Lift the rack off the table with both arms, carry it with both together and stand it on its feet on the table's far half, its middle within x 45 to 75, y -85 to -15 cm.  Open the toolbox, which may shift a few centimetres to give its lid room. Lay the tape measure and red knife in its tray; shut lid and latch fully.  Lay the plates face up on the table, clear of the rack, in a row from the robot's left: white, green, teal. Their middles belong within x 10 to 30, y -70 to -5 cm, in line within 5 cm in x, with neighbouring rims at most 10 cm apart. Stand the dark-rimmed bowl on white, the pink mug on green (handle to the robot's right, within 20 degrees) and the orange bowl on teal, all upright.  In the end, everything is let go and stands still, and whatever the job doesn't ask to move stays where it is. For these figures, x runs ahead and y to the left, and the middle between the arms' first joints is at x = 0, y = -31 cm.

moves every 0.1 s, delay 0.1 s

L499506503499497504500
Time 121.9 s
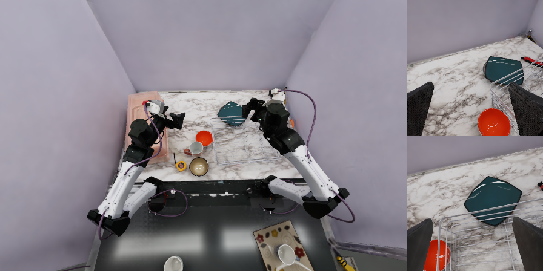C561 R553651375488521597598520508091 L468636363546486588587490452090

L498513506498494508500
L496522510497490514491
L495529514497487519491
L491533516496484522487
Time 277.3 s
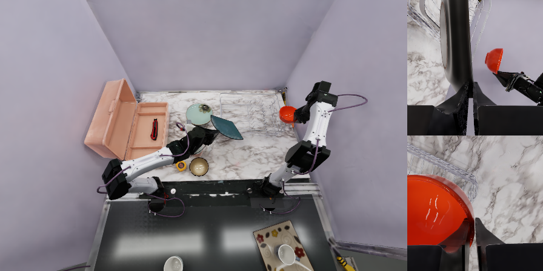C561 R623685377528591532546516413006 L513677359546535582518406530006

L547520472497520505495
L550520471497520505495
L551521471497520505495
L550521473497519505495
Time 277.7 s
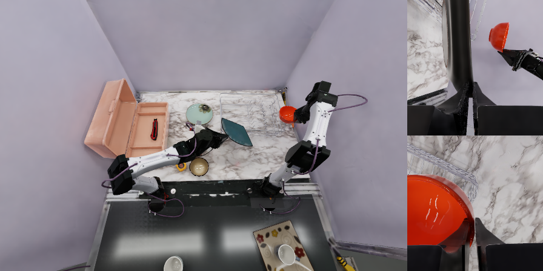C561 R623685377528591532546516413006 L525677353558535574523406526006

L550521477497518505495
L551520479497517505495
L551515482498515503495
L552510483498514501495
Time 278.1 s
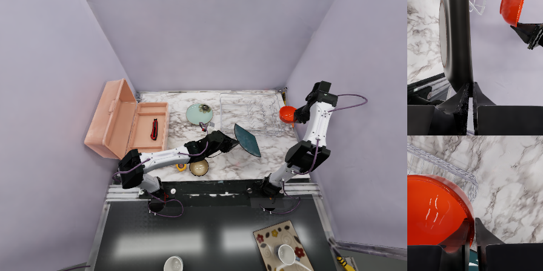C561 R623685377528591532546516413006 L542681347569539561531408524006

L551508484499514501495
L551509485499513500495
L548520485499513501495
L544532485499512501495
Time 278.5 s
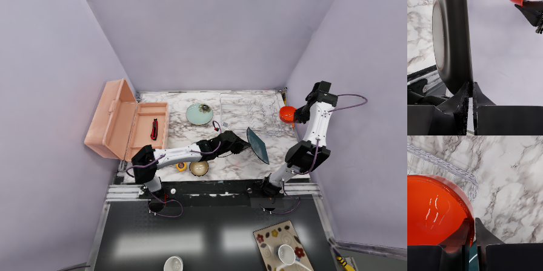C561 R623685377528591532546516413006 L555680344574539555533408521005

L539538486499511501496
L530550488498509503500
L520578489496507510500
L510588491495506516500
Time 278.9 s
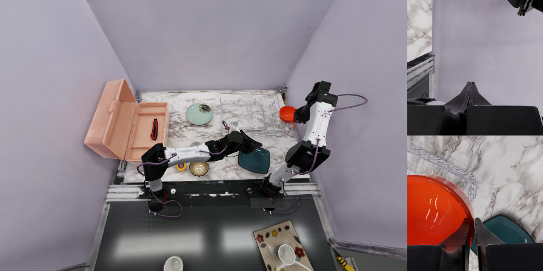C561 R623685377528591532546516413006 L567675342583525550520403514000

L500500500500500500500
L500500500500500500500
hold
L500516499498500505500
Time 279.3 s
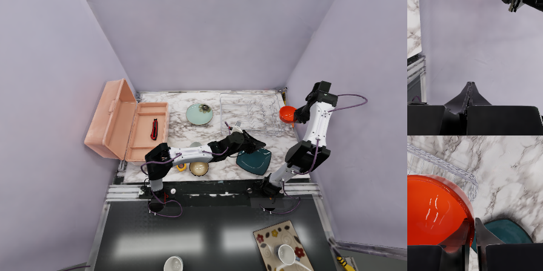C561 R623685377528591532546516413006 L570670342585516550512401511000

L500542500496500512500
L500553499495500515500
L500554499495501516500
L500554499495501516500
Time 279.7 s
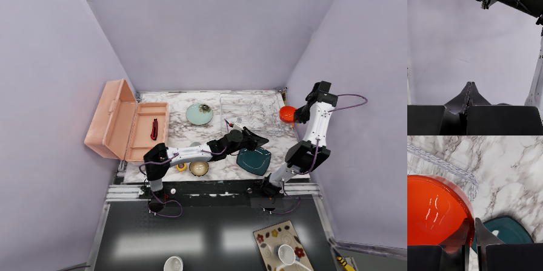C561 R623685377528591532546516413006 L570663342586509551505401509000

L500555499494501516500
L500554499495501516500
L499551499495500515500
L499544499496500513500
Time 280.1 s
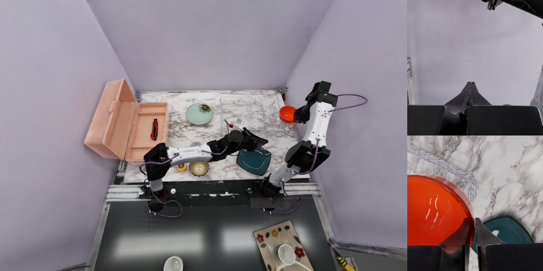C561 R623685377528591532546516413006 L570667343585513550509401510000

L499529499497500509500
L499510499499500504500
hold
L500495500
